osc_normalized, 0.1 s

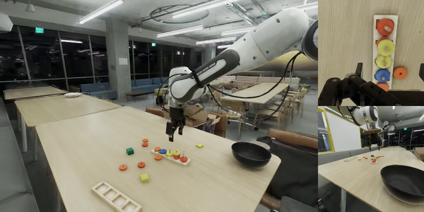R 640 2 119, 2 -1 -100, -15 99 -1, 84. Camera 198 565 471, 68 -69 -25, -71 -70 -1

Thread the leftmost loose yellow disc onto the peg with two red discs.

[0.001, 0.002, -0.003, 0.000, 0.000, 0.000, -1.00]
